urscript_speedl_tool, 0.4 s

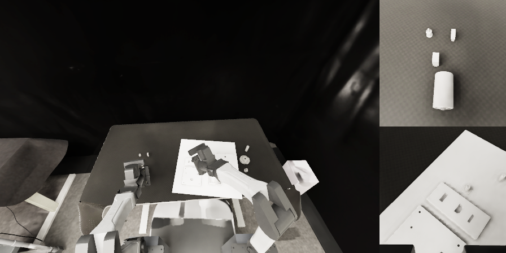R 38 787 422, -37 75 55, 84 1 55, 10. L -278 806 372, -15 67 73, 98 2 18, 55. Camera 865, -1 72 70, 100 2 0

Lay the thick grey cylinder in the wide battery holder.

speedl(in_tool([-0.014, 0.000, 0.017, 0.00, 0.00, 0.00]), a=5) # right
rq_move(255) # right
speedl(in_tool([-0.006, -0.012, 0.007, 0.01, 0.00, 0.00]), a=5) # left
rq_move(65) # left
